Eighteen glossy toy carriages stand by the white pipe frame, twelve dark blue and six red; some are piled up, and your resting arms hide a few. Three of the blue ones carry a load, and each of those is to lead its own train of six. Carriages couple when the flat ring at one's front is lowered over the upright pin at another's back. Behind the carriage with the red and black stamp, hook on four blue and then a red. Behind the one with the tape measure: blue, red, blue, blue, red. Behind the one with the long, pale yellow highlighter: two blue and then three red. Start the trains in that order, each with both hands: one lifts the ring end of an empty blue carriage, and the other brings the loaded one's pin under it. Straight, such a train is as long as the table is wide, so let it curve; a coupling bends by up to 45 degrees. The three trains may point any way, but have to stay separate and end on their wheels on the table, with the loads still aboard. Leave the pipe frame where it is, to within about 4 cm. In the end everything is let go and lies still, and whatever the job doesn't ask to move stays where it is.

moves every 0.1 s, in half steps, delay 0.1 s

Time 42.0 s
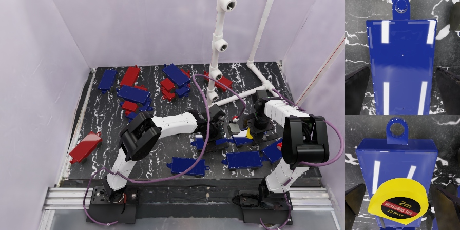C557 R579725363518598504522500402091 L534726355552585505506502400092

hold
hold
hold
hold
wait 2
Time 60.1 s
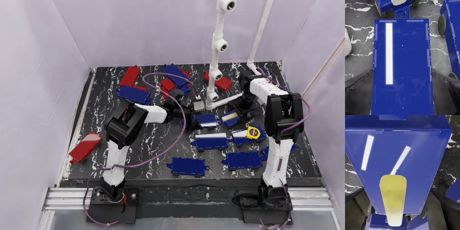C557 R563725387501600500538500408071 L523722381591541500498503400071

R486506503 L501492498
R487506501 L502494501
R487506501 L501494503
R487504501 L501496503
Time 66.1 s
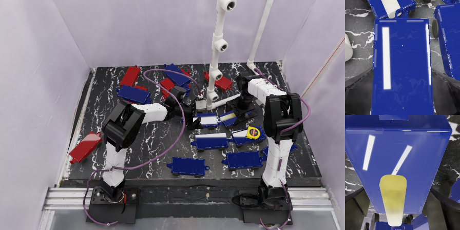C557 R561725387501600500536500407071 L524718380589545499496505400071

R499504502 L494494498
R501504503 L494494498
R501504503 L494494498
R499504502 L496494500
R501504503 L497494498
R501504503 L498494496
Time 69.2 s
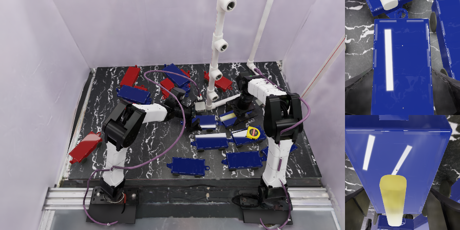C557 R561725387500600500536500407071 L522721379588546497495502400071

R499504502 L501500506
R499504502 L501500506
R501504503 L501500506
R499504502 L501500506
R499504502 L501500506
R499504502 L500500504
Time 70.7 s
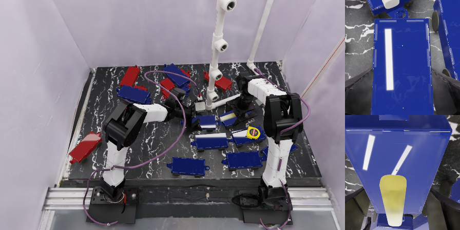C557 R561725387500600500536500407071 L523722380589546497496502400071

R499504502
R499504502
R501504503 L498502499
R499504502 L498504499
R499504502
R499504502
R501504503
R501504503
R499504502
R499504502
R501504503
R499504502
R501504503
R499504502 L499502497
R501504503
R501504503
R499504502 L499502497
R499504502 L499502497
R501504503
R501504503
R499504502
R499504502
R501504503
R501504503
R499504502
R499504502
R499504502
R499504502
R499504502
R499504502 L499504497497502501490
R501504503 L499506497
R501504503 L499506497
R499504502 L499506497
R501504503 L499506497
R499504502 L499506497
R499504502 L499506497
R501504503 L499504497
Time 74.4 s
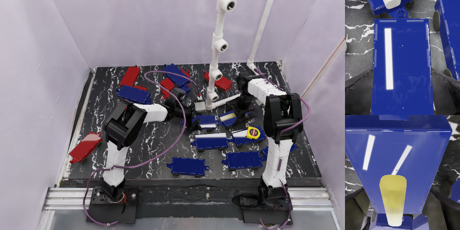C557 R561726387500600500536500407071 L523722380589546497496503400071

R499504502 L499504497
R499504502 L499504497
R501504503 L499504497
R501504503 L499504497
R501504503 L498504496
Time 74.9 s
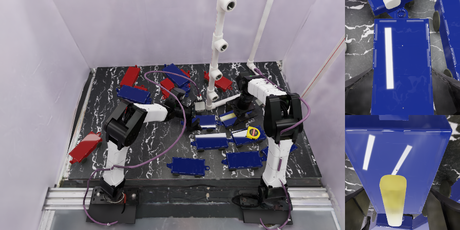C557 R561726387500600500536500407071 L523722380589546497495502400071

R501504503 L498504496
R499504502 L498504496
R501504503 L498504496
R499504502 L497504498
R501504503 L497504498
R499504502 L497504498
R501504503 L498504499
R499504502
R499504502500500500522 L498502499499498502523
R499504502500500500522 L500502500499498502523
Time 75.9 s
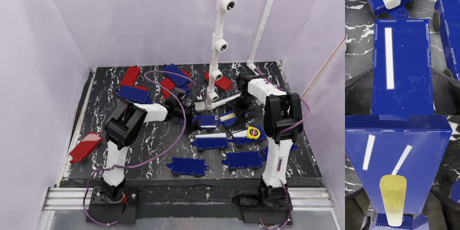C557 R561726387500600500536500407071 L522722380589546497495501400071

R499502502500500500519 L502498501502500501519
R502492494 L508480510509500494500
R502484494 L510472514511500490500
R502484494 L513470513511500490500
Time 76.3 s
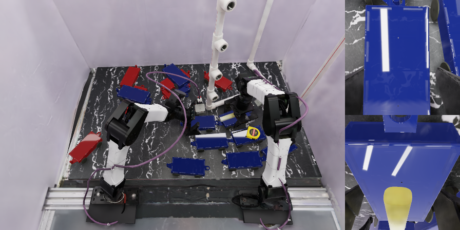C557 R561728388500600500537500407091 L521726378586551495497496400092

R502484494 L511472512511502490500
R500484496 L511474509508502491500
R501484498 L506478506506500494500
R500486500 L505482503503502495500
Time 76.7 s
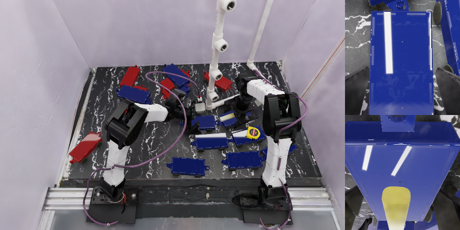C557 R561728388500600499537499407091 L522725380587549497497500400092

R501486503 L503484499
R501486506 L501486498
R501490506 L502488497
R500494504 L502490497
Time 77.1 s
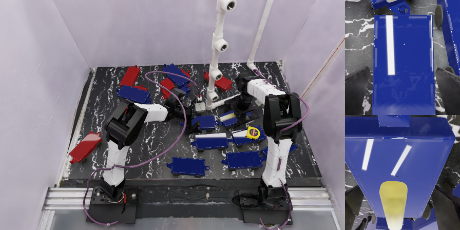C557 R561727387500600500537499407091 L522724380588548498497501400092

R500500504 L502496497
hold
L500502496
hold
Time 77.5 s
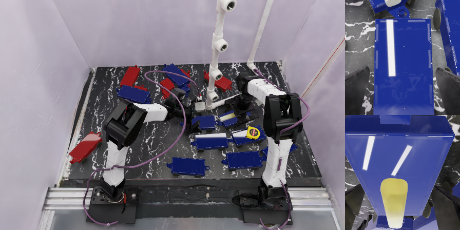C557 R561726387500600500537500407091 L522723380588547497496502400092

hold
hold
hold
hold
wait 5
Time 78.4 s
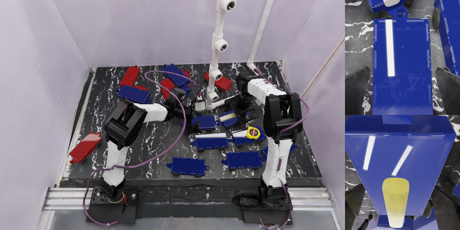C557 R561726388500600500537500407091 L522723380588547497496501400092

hold
R501502498500500500487
R501502498500500500487
R501502498500500500490
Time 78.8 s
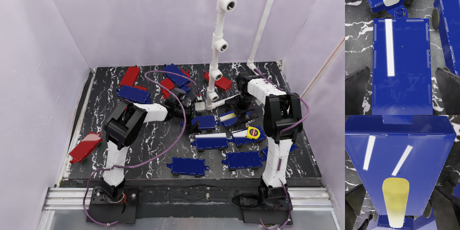C557 R561726388500600500537500407084 L522723380588547496496501400092

hold
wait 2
R501502498499500502493
R501502498499500502493
R501502498500500500495
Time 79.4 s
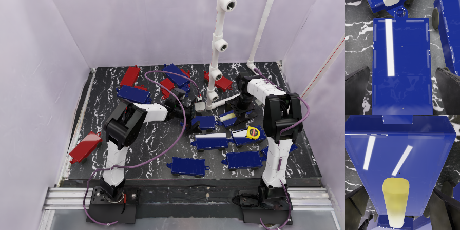C557 R561726388500600500536500407075 L522723380588547496496501400092

hold
hold
hold
R501502498500500500486 L501502503500500500467
R501502498500500500486 L501502503500500500467
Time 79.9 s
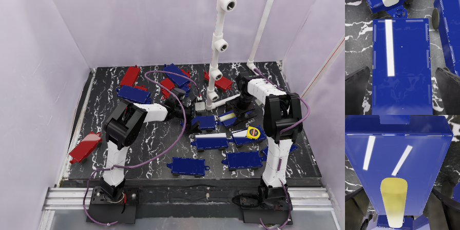C557 R561726388500600500536500407072 L522723380588547496496501400088

R501502498500500500488 L499502502500498500475
R501502498500500500488 L500504500500500500489
R499502497500500500488 L500502500500500500489
L500502500502500501489
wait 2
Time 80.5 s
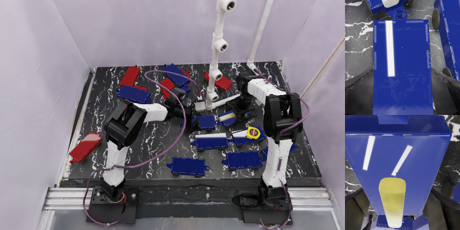C557 R561726388500600501536500407071 L522722380588547496496501400071

L501496503503498499490
L500490504
L500482504504498498490
L501474506507498497490
L501470506508500495490
L504468505508500495490
L501468506508498495490
L504468505508500495490
L502468504508500495490
L502468504508500495490
L502468504508498495490
L504468505508500495490
L502472504508498495490
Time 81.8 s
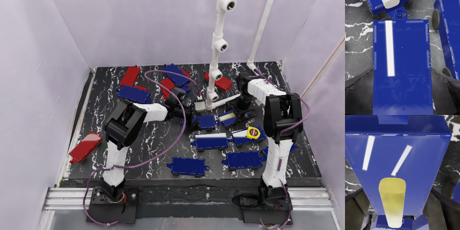C557 R561726388500600501536501407071 L522721380588547497496502400071

L500484504
hold
L497508501
L497514498
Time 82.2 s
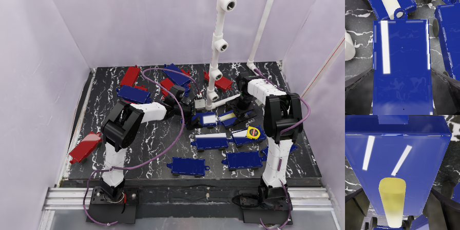C557 R561726388500600501536501407071 L523717381590544499496505400071

L497512498
L498510499
L500506500
L500504500
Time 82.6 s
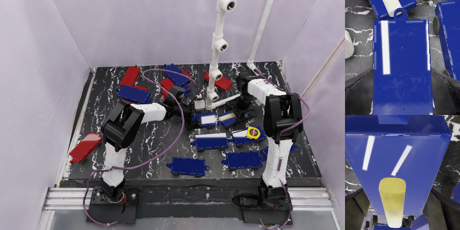C557 R561726388500600501536501407071 L522718381589545499496505400071

L500504500
L500506500
L501506498
L501504498
L500506500
L500504500
L500504500
L500504500
L500504500
L500504500
L502506497498502506490
L504508498498502511490
L504510498497500515490
L507506497499500516490
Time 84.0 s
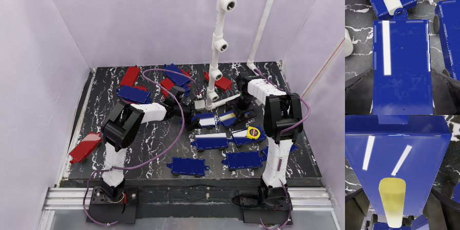C557 R561726388500600501536501407071 L522718381588547499497504400071

L508506495501502513490
L505506496501504510490
L503504499501504506490
hold
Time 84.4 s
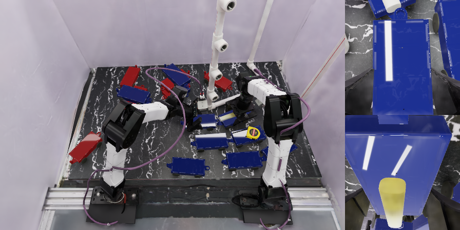C557 R561726388500600501536501407071 L523719380586551499497502400071

hold
L503498502
L505496503
L503496502
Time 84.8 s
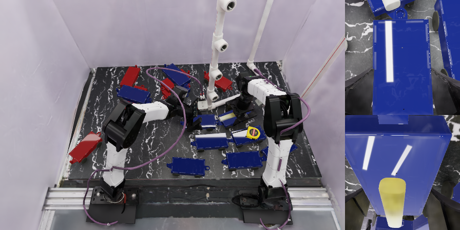C557 R561726388500600501536501407071 L523720380586552498497502400071

L503498502
hold
hold
hold
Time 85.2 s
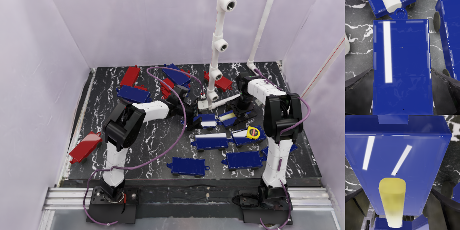C557 R561726388500600501536501407071 L523720380585552498496503400071

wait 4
L505500503
L508500505
L507500504
L503500502
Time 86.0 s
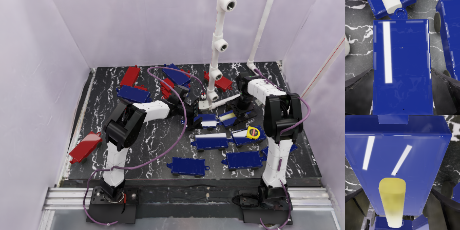C557 R561726388500600501536501407071 L524720381585552498495504400071

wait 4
L501504498
L499510497499500502490
L499516497496500502490
L498520496
L498522496495500504490
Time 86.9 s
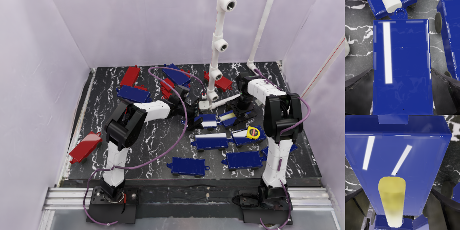C557 R561726388500600501536501407071 L524721381585553498495503400071

L499520497
L499512497
L501506498
hold
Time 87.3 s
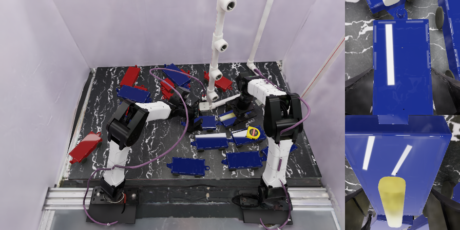C557 R561726388500600501536501407071 L523724380584554497496501400071

hold
hold
R503502499498500499522 L501500498500500500523
R503502499498500499522 L501500498500500500523
R502500501498500499519 L500500500500500500520
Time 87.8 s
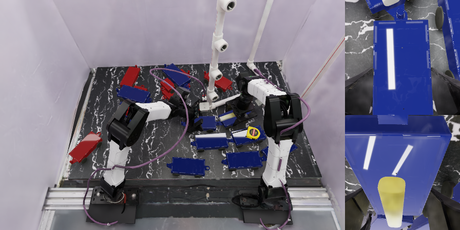C557 R561726387500600500536500407081 L524724380584554497495501400081

R500498504
R500498504
R500498507
R500498507
R502496508
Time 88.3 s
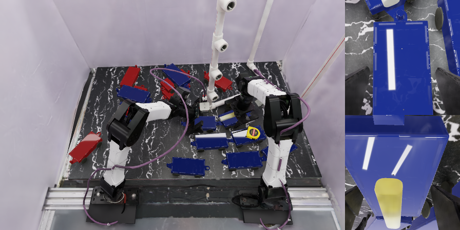C557 R561727387500600500536500407091 L524724380584554497495501400092

R502496508
R501492510
R500494507
R500496504
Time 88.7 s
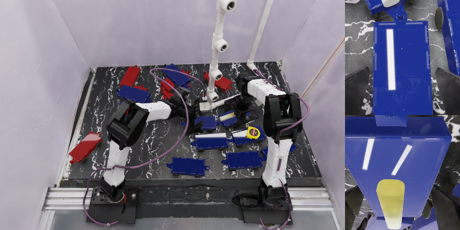C557 R561726388500600500536500407091 L524724380584554497495501400092

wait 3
R501486503504500500500 L500488500501500498500
R500472504509500501500 L502476501505500496500
R500444507515500503500 L504448505510500492500
R500418512522500502500 L505420508515500488500
R499392509522498502500 L503402509516500486500
R498378506521494501500 L503390509518500488500
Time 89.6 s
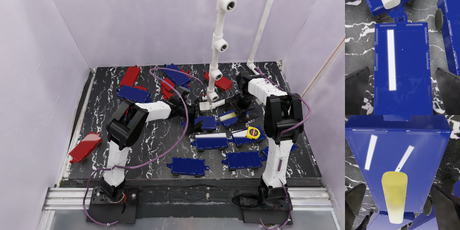C557 R561723388500600503536503407091 L524721380585553498495503400092

R504378491517482496500 L487398509514502497500
R509388470512472493500 L473412509509504508500
R518406438510450485500 L445424512508504522500
R526418419510430480500 L419434515506506532500
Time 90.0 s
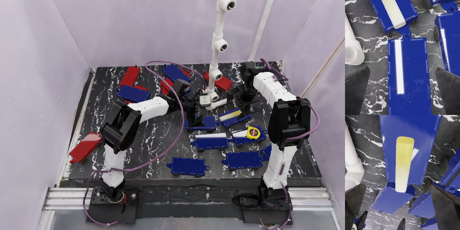C557 R562708388501599510541509409091 L524708382586551500494509401092

R529440400518408476500 L392442516506506542500
R529468381519392470500 L378448512506508549500
R510492378524380470500 L364452505506510556500
R488498400533374471500 L352456500508512562500
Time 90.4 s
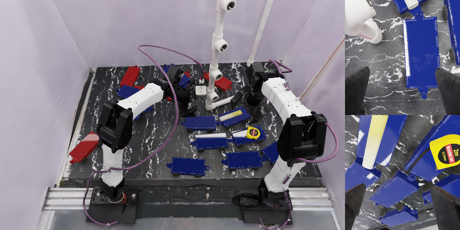C557 R565699372505598517572508431091 L513699389577564502491513401092

R455502421541372477500 L335456501508512569500
R432506435545372479500 L323462502506512575500
R405508444547374485500 L324474501504512579500
R388508449549376491500 L327484498500512578500
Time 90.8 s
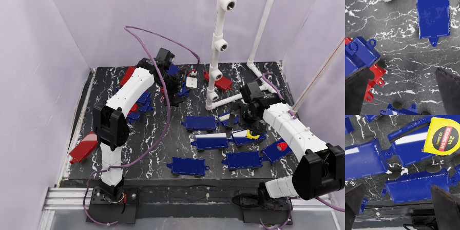C557 R558699355500595532599506484091 L494686395559580509485522404092

R369510456550380499500 L347494487497510572500
R353510458549382505500 L363494483496510562500
R338510460549384512500 L375492469496508554500
R325508459547384519500 L382486465499508549500
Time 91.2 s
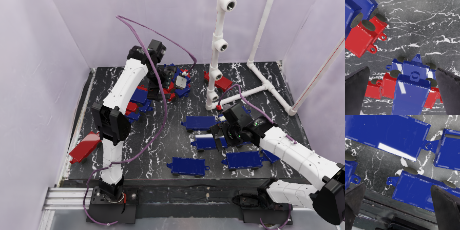C557 R540701343479588542590501543091 L475681398534593513477521405092

R317504459544386528500 L373478457502508549500
R314500456539386535500 L363462450507508548500
R323500460533394538500 L363452462512506548500
R335502458528400537500 L373448480516506546500
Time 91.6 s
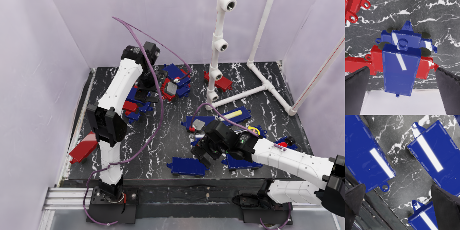C557 R517704335451579536556496583091 L459680395514598514471517406092

R361508461524416537500 L400468514512506544500
R382512465521426535500 L421498537507506540500
R419522471513448528500 L443516544502506534500
R444528480509462520500 L457526548499504528500
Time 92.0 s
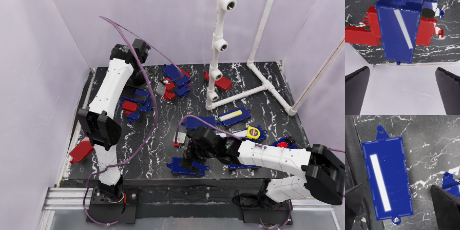C557 R501708330434572520524495597091 L447674398499597523466522408092

R463524483506474513500 L467532533499504521500
R472520484503480509500 L473534520502504516500
R476508485502484511500 L477540509499502513500
R479502484502484511500 L482546503492502512500
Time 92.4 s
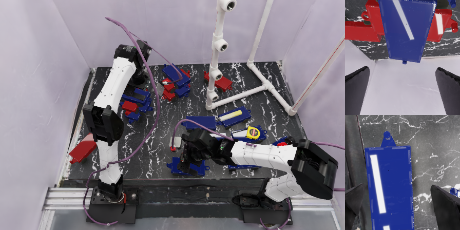C557 R498713330432572516517494598091 L444680403492597522463518409092

R481496485504486512500 L485528505496502509500
R484496485504486512500 L486528503495502508500
R484496485502486511500 L485528497492502509500
R484498485502486511500 L484524495490500508500
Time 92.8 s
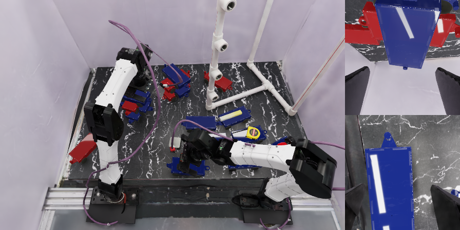C557 R497713330432572515516494599091 L444683405490597522463517409092

R484496488502488511500 L485520493490500508500
R487494491503490509500 L485518493492500509500
R489492498503494507500 L484514492493500507500
R493492500 L484510492493500507500
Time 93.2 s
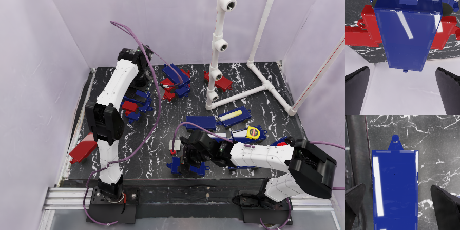C557 R496714328429569512511495599091 L444685405490597521462516409092

R496494502 L487510491494500506500
R499496502 L489510491494500506500
L492510490492502505500
L495508492495502504500
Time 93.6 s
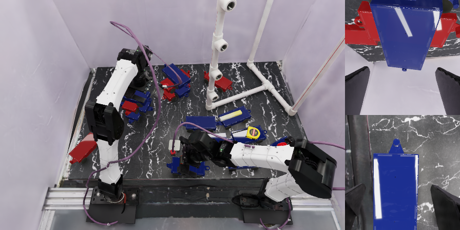C557 R495713328428568511510494599091 L442685405488597521462515408092

L497504493
L498502496
hold
hold
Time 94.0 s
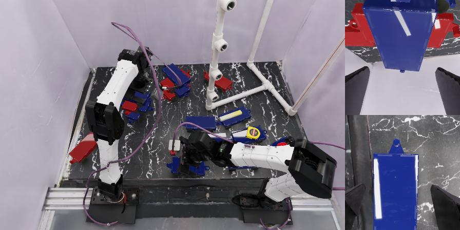C557 R495713328428568511510494599091 L442686404487597519462512409092

hold
hold
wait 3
R501496503
R500496504
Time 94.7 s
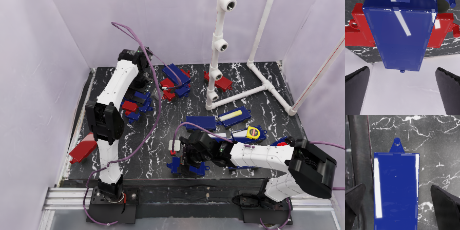C557 R496714327428568511510494599091 L442686404486597519461512409092

R498496503
R498494503
R498494503
R498494503
R498496503 L502506501498498499500
R499496502 L502516504496498500500
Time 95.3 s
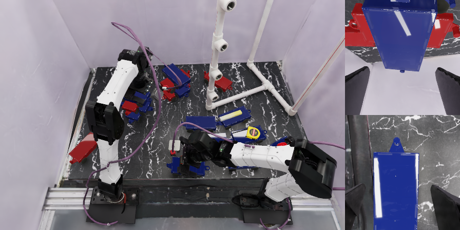C557 R496713328428569511510494599091 L442686404486597519461512409092

L502530504492498502500
L503544507489498502500
L505556508486498503500
L503562509483498504500
L503556507486498503500
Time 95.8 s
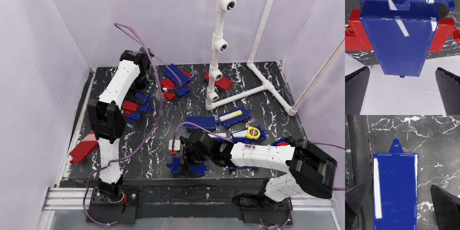C557 R495713328428568512510494599091 L442690405485598515461508408092

L503548507489498502500
L502532504492496502500
L502526504494496501500
L502522504
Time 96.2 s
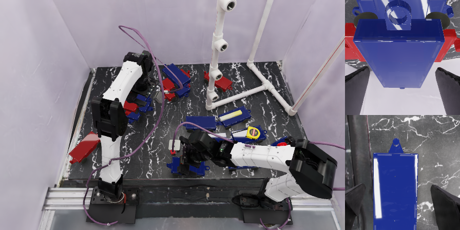C557 R495713328428568512510494599091 L442696405484598510461503408092

L502518504
L502514504
L502514504
L502514504
L502512504
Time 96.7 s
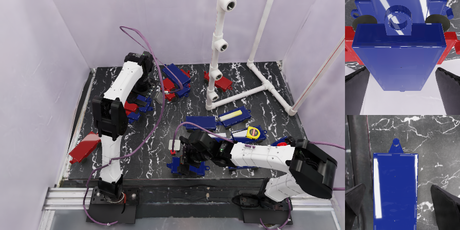C557 R495713328428568512510494599091 L442697405483598509461502408092

L502506504
L502496504
L502492504
L501492503
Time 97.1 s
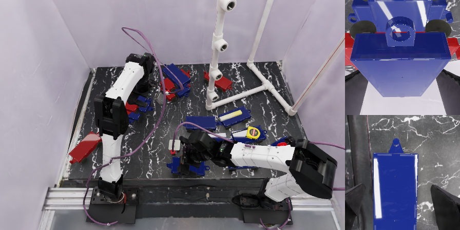C557 R495713328428568512510494599091 L442699405483598508463501407092

L500496500
hold
hold
L501496498500500500467
L500496500500500500467
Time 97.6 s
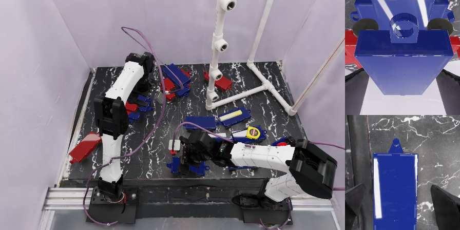C557 R495713328428568512510494599091 L442699406483598508463501407088

L500496500500500500475
L502498501500500500489
L501486498504500498489
L499476497507502497489
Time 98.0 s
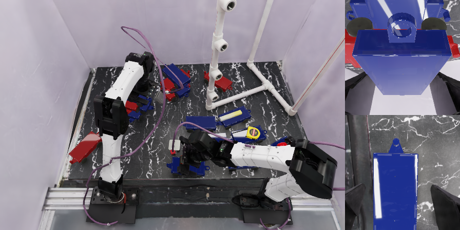C557 R495713328428568512510494599091 L442698406483598508463501407071

L500452496513502494490
L500428493519502493490
L501414491522502492490
L502408489520502494490
L516422479515500495490
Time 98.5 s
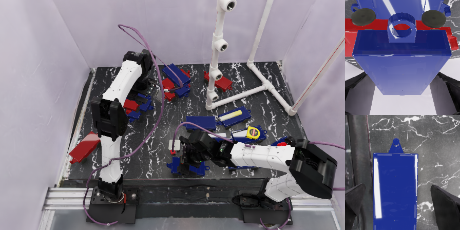C557 R495713328428568512510494599091 L442692405485598513463506407071

L531438470510500499490
L557462441506498502490
L584474418506498506490
L609486394509494508490
